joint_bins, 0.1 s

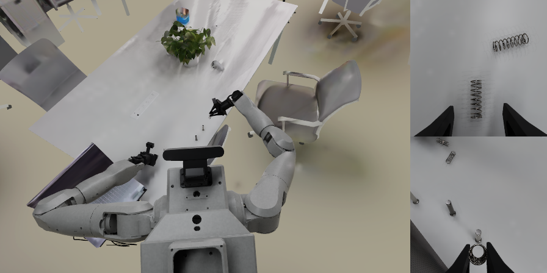R joints -58 -33 67 57 -31 4 75, 693 -102 182, -15 81 -57, 98 18 1, 15. L joints 23 73 -63 -114 77 24 -22, 467 294 71, 53 -22 -82, -37 -93 1, 46. Camera -122 -24 1362, 48 -2 -88, -7 -100 -2

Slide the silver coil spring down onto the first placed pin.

129 129 128 127 128 129 127 24 128 127 128 129 127 127 128 133
